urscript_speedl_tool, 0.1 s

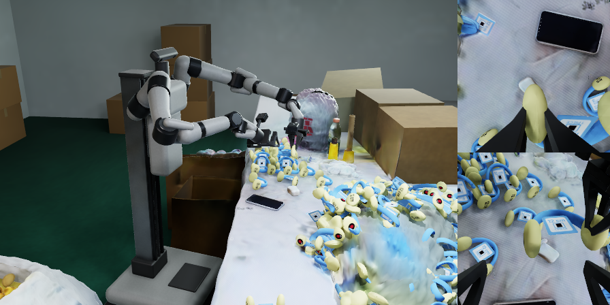R 173 583 1690, 57 61 56, 80 -23 -56, 89. L 283 603 1691, -13 93 -34, -94 -1 35, 13. Camera 820, 0 34 94, 100 0 0

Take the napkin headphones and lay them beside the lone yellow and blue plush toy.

speedl(in_tool([-0.003, 0.001, 0.034, 0.03, -0.03, 0.05]), a=5) # right
rq_move(14) # right
speedl(in_tool([0.000, 0.000, 0.000, 0.00, 0.00, 0.00]), a=5) # left
rq_move(236) # left
